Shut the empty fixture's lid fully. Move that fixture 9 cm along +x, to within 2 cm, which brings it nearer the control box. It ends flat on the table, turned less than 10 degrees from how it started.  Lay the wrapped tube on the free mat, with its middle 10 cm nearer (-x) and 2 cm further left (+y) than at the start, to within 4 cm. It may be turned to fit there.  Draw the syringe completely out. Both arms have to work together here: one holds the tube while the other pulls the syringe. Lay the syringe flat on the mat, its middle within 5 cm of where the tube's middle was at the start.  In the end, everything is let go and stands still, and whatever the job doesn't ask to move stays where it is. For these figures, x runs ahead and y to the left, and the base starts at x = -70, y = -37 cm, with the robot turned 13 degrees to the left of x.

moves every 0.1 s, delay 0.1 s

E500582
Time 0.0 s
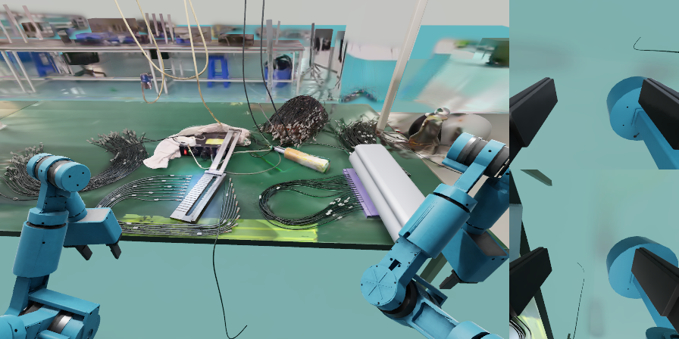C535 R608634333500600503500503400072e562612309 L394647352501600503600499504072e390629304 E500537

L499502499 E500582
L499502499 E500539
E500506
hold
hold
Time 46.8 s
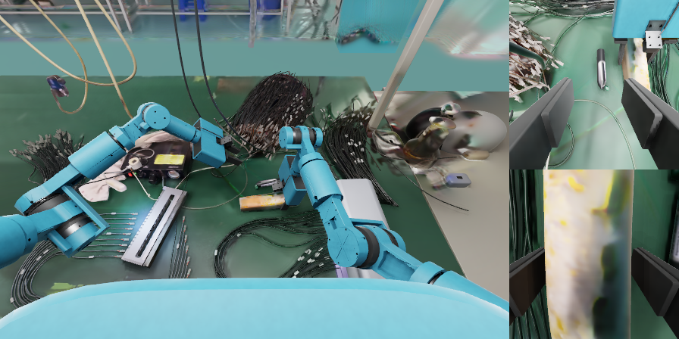C552 R529690361479598496486502599069e553616291 L492654382571569512516501401042e395613312 E500552

hold
hold
R501494500
R502490500
R505479501
R507468502
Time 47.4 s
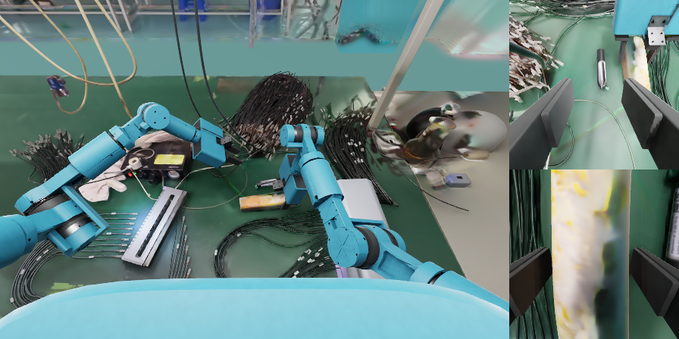C552 R530687360479598495487502599069e553616291 L492654382571569512516501401042e395613312 E500552

R508461503
R508458503
R507464503
R506469502 L500498499
R504480501
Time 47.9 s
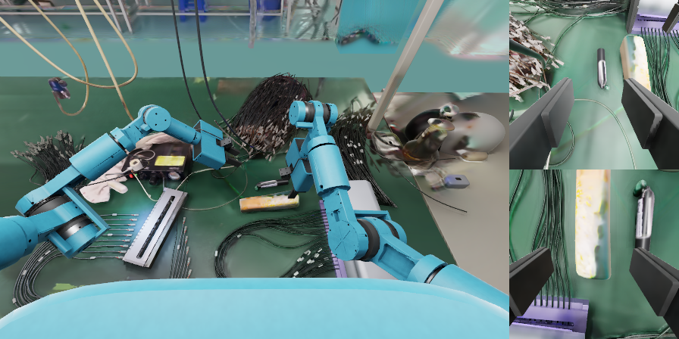C552 R532672363479598496489502599069e549615295 L490658385571569510513501401042e391615316 E500552

R502488500
R501494501 L500502500
R500498501
hold
hold
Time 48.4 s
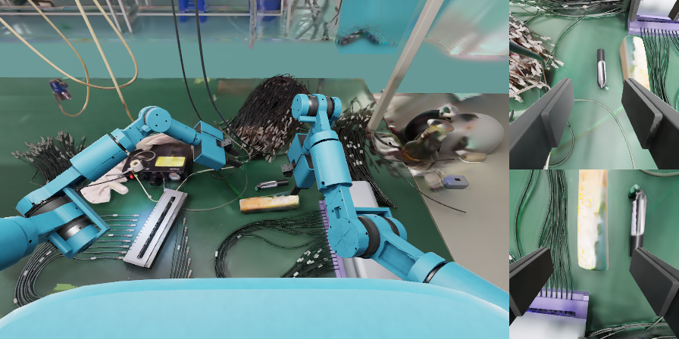C552 R532669363479598496489502599069e549614296 L490659384571569510513501401042e392616316 E500552

hold
hold
hold
hold
hold
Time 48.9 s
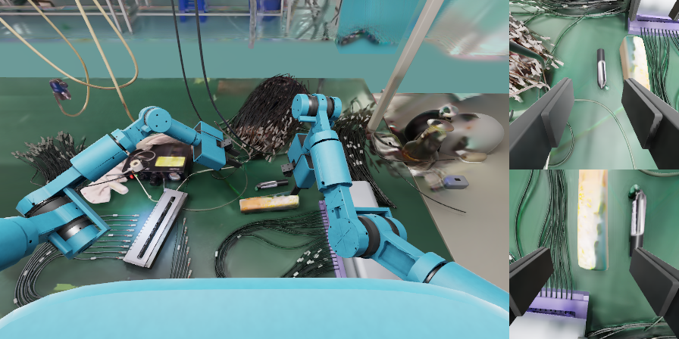C552 R532669363479598496489502599069e549614296 L490659384571569510513501401042e392616316 E500552

hold
hold
hold
hold
hold
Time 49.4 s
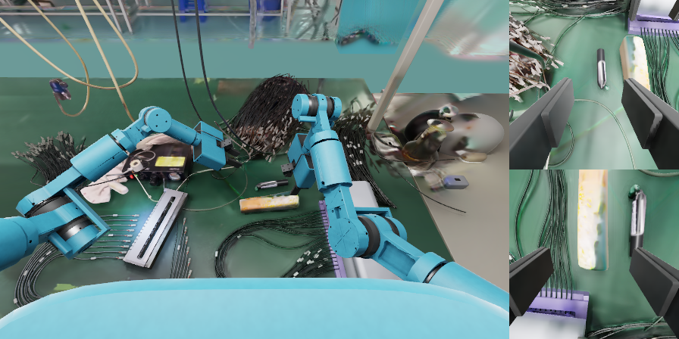C552 R532669363479598496489502599069e549614296 L490659384571569510513501401042e392616316 E500552

hold
hold
hold
hold
hold
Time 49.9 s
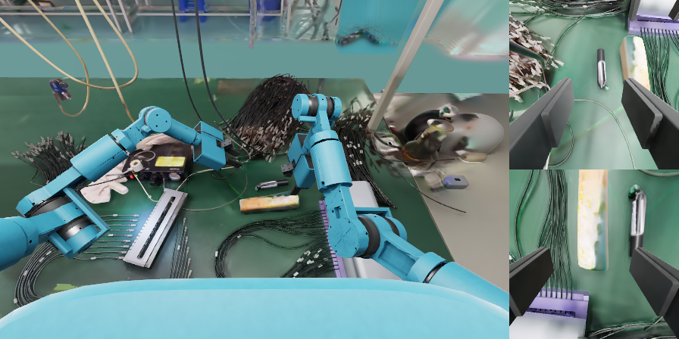C552 R532669363479598496489502599069e549614296 L490659384571569510513501401042e392616316 E500552

done
